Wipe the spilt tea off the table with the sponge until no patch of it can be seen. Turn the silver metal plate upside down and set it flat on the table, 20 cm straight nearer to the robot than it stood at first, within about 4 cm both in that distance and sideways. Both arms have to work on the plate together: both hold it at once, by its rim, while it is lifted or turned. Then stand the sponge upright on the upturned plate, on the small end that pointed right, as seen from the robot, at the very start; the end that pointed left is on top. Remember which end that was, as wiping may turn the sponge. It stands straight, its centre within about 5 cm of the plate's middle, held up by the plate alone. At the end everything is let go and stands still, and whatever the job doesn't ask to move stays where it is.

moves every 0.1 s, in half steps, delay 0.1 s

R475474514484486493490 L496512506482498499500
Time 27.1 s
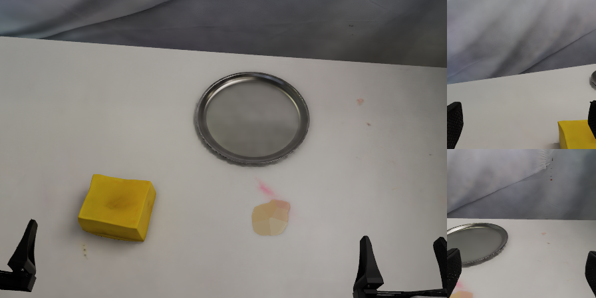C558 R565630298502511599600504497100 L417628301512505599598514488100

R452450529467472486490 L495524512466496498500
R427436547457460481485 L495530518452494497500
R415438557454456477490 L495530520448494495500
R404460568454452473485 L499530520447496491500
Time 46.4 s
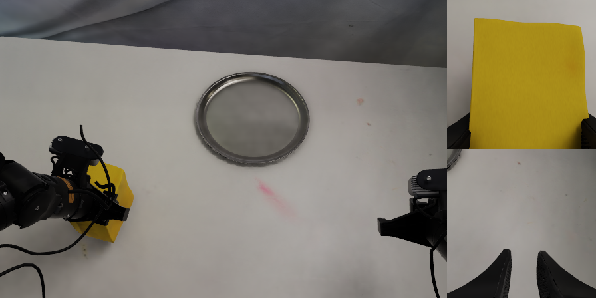C558 R579640315517573566598481496020 L444655321512593536596499471055

L500520500
L500538500
L500538502
L500530502
L498514502498500500517
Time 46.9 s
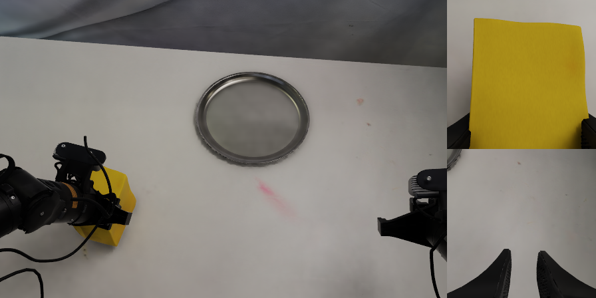C558 R579640315517573566598481496020 L444660321512593536596498471055

L498508502500500502517
L498506502498500502511
L498504500
L498504500
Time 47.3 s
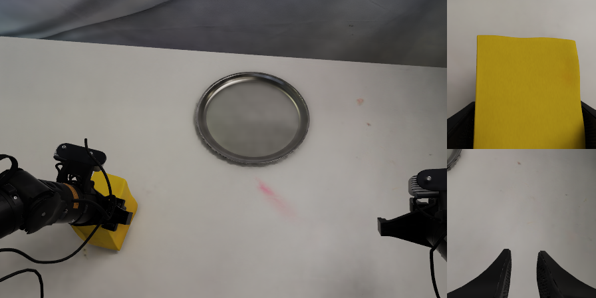C558 R579640315517573566598481496020 L444661321512593536596498472072

L498504500
R491502517498488492500 L498504500500502502518
R484504533495474484500 L498502500500502502518
R479506545495466478500 L500470504500502502511
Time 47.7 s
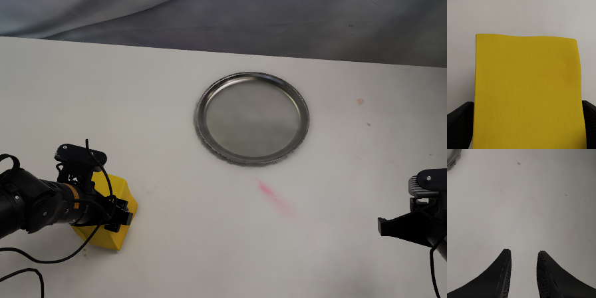C558 R579639316517573567598478499020 L444661321512593535596498472089

R473506554495460476500 L500440508
R477504544497470482500 L500438508
R475504542497470482500 L500426506
R473508544497468482500 L500418504
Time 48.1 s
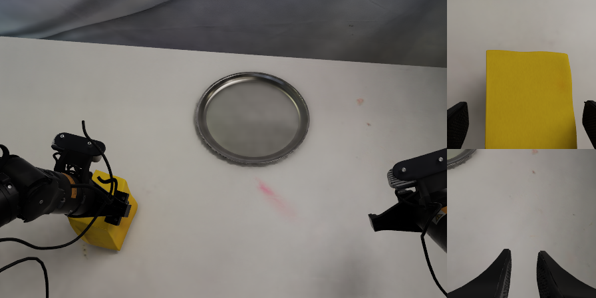C558 R575642323513574566593469517020 L444654323511593535596500471091

R476504540497472484500 L500430502
R476506538497472482500 L519438517503496488492
R474508538497474484500 L538446532507492480492
R472510538497472484500 L551446543510490473495
